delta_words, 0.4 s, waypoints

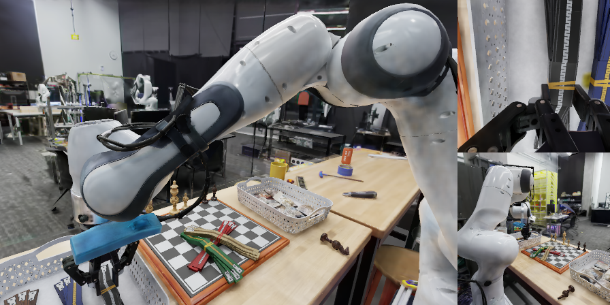R -233 397 383, 1 100 -2, -74 -1 -67, 27. Camera 443, 1 24 97, 100 -6 0

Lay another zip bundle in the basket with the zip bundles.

R left 7 down 18 away 4 tipaway 1 cw 1 tipleft 1 open 24
